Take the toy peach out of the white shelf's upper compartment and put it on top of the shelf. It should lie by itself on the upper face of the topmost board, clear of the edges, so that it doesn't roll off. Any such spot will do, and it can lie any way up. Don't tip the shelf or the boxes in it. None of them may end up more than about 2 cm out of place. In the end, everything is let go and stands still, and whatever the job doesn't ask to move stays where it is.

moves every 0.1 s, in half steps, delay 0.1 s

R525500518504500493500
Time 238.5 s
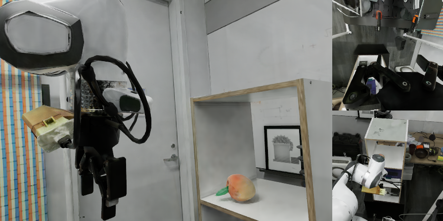C497 R468537345487598516436479574087e367449292

R551500534508500486500
R574502550512500478500
R562504547511500483500
R567504552514498483500
R573502554515498481500
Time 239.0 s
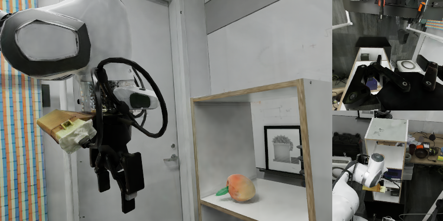C497 R476537350496598520435483574087e370447292

R583500561516498477500
R568500550514498483500
R571502550514498483500
R577500553515498481500
R588498558516498477500
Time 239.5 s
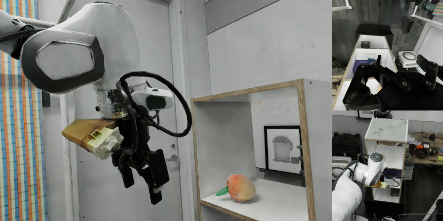C497 R488538359509596527433486573087e378443294

R574498547514498483500
R575498548512498481500
R584496551513498480500
R592494556513496477500
R577496547511496483500
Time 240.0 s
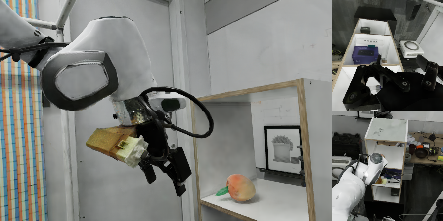C497 R501538368521591534431489572087e387439296

R581498548512498481500
R587498551512498478500
R595498556515498475500
R579500544509498481500
R584500545508498480500
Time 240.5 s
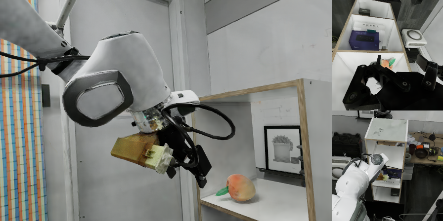C497 R513538377532585542429492570087e400436300

R589498548508500477500
R595496553510500474500
R582498544509500478500
R576498538505498483500
R569494532504498484500
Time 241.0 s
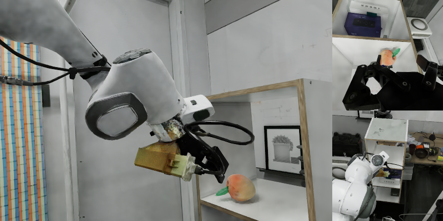C497 R525539386542577548429495570087e415436304

R563490529502500486500
R556488525504500487500
R547490522502500489500
R542490517501500490500
R536490514501500490500
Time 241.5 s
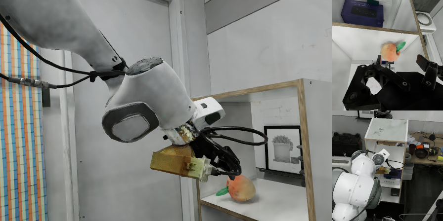C497 R533539391546574550428497570087e425437306

R534490513501500493500
R533490512501500493500
R533490512501500493500
R529490508501500493500
R521490506501500493500
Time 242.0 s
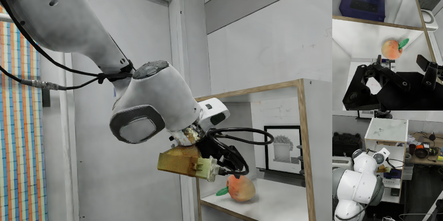C497 R537539393547572550428499569087e429438307

R516490504
R514490502
R513490501
R513490501
R510490501
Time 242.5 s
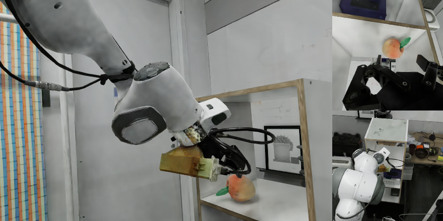C497 R539539393549572550428500570087e430439308

R506492503
R501494501
hold
hold
hold
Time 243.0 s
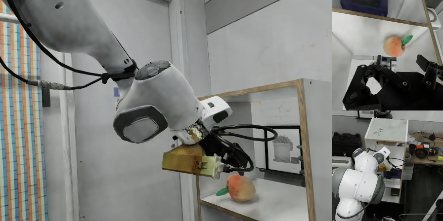C497 R540538393550571550428501570087e431439308

hold
hold
hold
hold
hold
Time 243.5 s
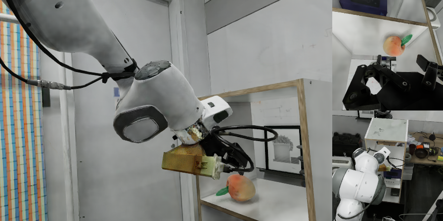C497 R540538394549570551428500569087e432439307

hold
R510526512
R523550525
R534568537
R531554537
R534542540
R539530537
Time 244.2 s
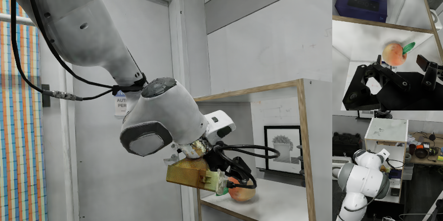C497 R542547397549572550429500570087e441442310

R545522534
R544516532
R541510530
R539506526
R536502523
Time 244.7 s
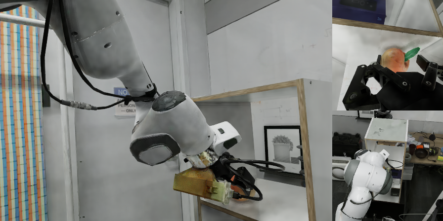C497 R545554401548572550428499570087e449447313

R536498520
R535498519
R535496519
R532494516
R527490515
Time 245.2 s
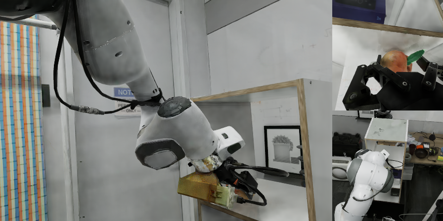C497 R547557403547572550428499570087e452449315

R526486510
R524484509
R526482508
R524482509
R520484508
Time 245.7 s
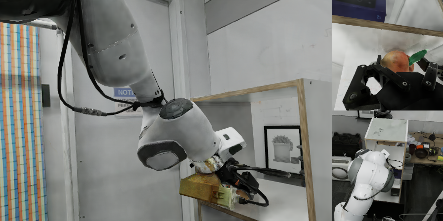C497 R549557404548572550428499569087e454450315

R511490505
R506494503
hold
hold
hold
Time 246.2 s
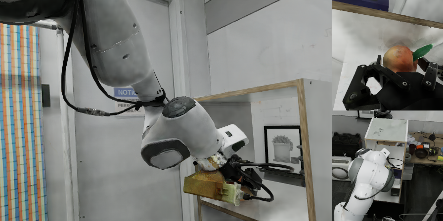C497 R551555405549571551428501569087e454450316

R497500500501502501460
R497500500501502501460
R497500500500502500460
R496500499499500501460
R496502499499500501460
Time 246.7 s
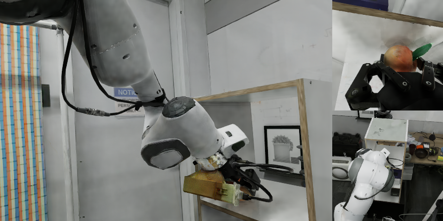C497 R551555405550570551428500570075e454450315

R497502497499500501460
R478476477499500501460
R459452456
R459454456
R463470460
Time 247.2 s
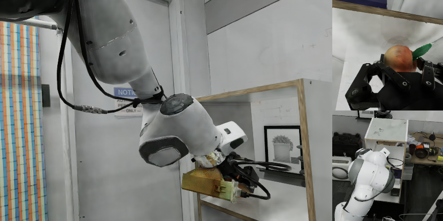C497 R550551404550569552429499570075e452449314

R468494473492498503490
R473504488494498503490
R481504494
R490500496
R500498497
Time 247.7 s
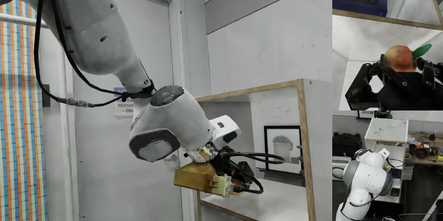C497 R546549400550570551429500570075e446445311

R504498498
R506498500
R506498503
R504498504
R504498504
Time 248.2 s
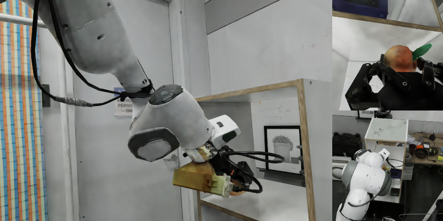C497 R546549399550571550429501570075e444444311

R504498504
R504498504
R504498504
R504498504
R484470485
R478464480
R463448460501502501490
R457462452
R447462445494504503490
R444472445489506503490
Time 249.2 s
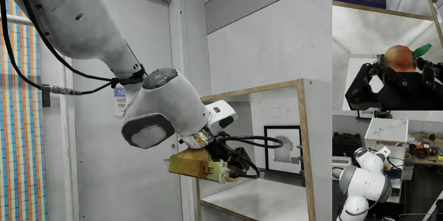C497 R543538397550568554428498570075e437442306

R443472444490506505490
R443482444490508505490
R444476442492508506490
R449478449492506506490
R441452443493506504490
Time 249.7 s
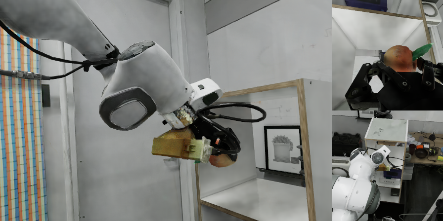C497 R535527389552568551430500572075e417436303

R439418443496506504490
R433388440499506504490
R439364448
R445354457
R459352473
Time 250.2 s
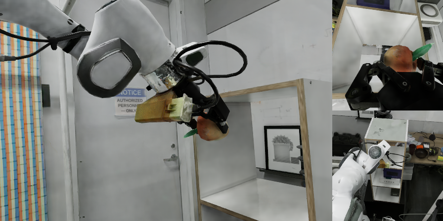C497 R529507380554570547433502574075e395436302

R474352487
R494364503500500506490
R512376517499500507490
R534406531497500509490
R550432544497500509490
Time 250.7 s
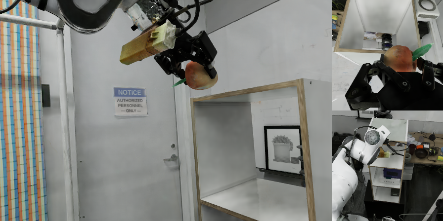C497 R525476378554568549432501574075e383439299

R570464557496498507490
R584488568496498507490
R587502573497496509490
R589512580497496509490
R591516585499496510490
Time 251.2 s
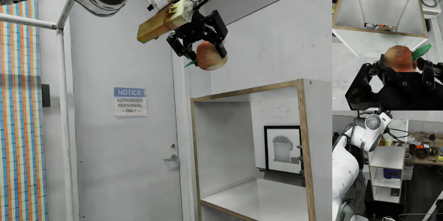C497 R535466385554569548432503573075e392436306

R592518586502494510490
R577520572503496508490
R579522571502494507490
R580524572502494507490
R577524572500492506490
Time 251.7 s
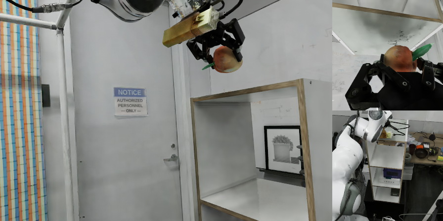C497 R548466396553570548431502573075e406434315

R573538568500492506490
R566548561500492506490
R551548551500494506490
R538552538500494503490
R526550530
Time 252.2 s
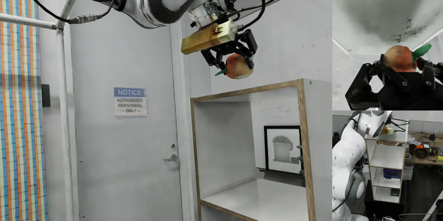C497 R558470404551571549430501572075e417434323

R519548523
R516542521
R515542519
R513542518
R512544517
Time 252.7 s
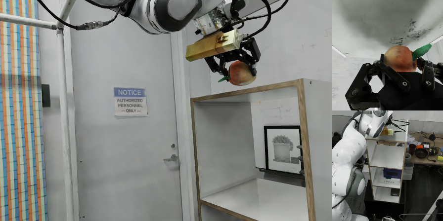C497 R559474406550572549429501571075e420435326

R510546515
R509544514
R507538512
R506534511
R505530510
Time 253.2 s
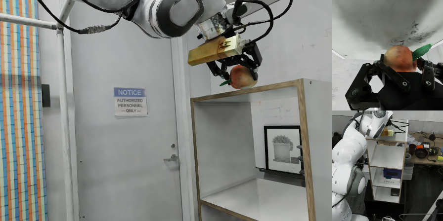C497 R561477407550572549429501571075e421435327

R503528511
R503528511
R503526508
R503520506
R501508501
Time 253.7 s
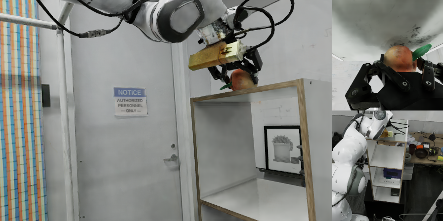C497 R561480408550571550429500570075e421435327

hold
hold
hold
R497500500501500501514
R497498500501500501512
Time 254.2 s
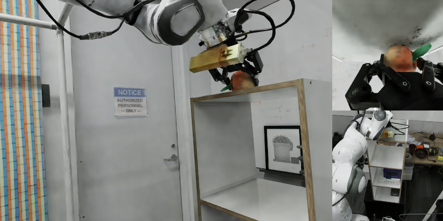C497 R561481408550571550429500570075e422436327

R496498499500500500512
R497498497499500501508
hold
R496498499
R474466475
R450432451
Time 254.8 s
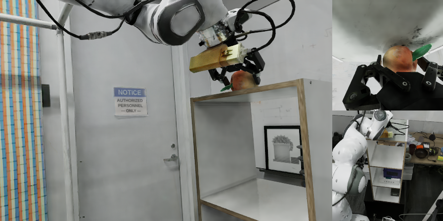C497 R561480408550570551429500570087e421435327

R428402427
R408386411
R421418426
R443458450499502504500
R467496474497504506500
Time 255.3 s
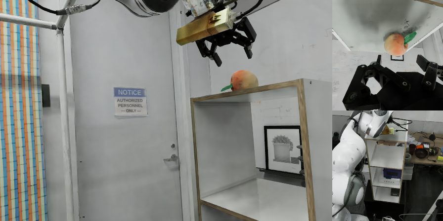C497 R552463398550569552427501569087e412434319

R484516488496504507500
R493520493496504507500
R494512495496504504500
R496504496497504503500
R497500497
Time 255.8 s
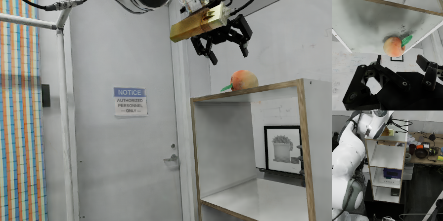C497 R550464396550570551428500570087e409434316

R496498499
R499496499
R499496499
R499494499
R499496499
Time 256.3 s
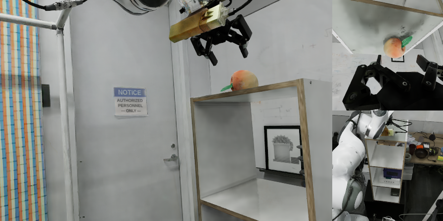C497 R549464396550571550429500570087e409434316

hold
hold
hold
hold
hold
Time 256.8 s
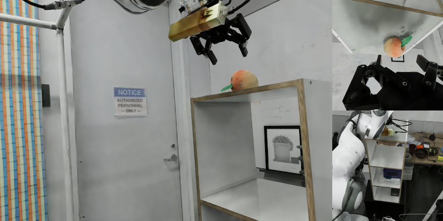C497 R549464396550571550429500570087e409434316

hold
hold
hold
hold
hold
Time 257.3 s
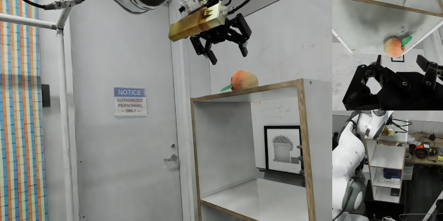C497 R549464396550571550429500570087e409434316

hold
hold
hold
hold
hold
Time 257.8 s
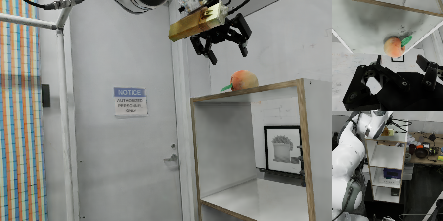C497 R549464396550571550429500570087e409434316

done
